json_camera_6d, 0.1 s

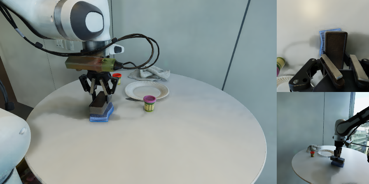R -142 28 576, -4 90 44, -99 -9 8, 47. Camera 346, 3 -90 -44
{"arm": {"position": [-0.142, 0.028, 0.576], "rotation": [-0.115, 0.436, -0.893, -0.993, -0.088, 0.084], "gripper": 0.047}}

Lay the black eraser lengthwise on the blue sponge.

{"arm": {"position": [-0.138, 0.027, 0.570], "rotation": [-0.116, 0.431, -0.895, -0.993, -0.072, 0.093], "gripper": 0.007}}
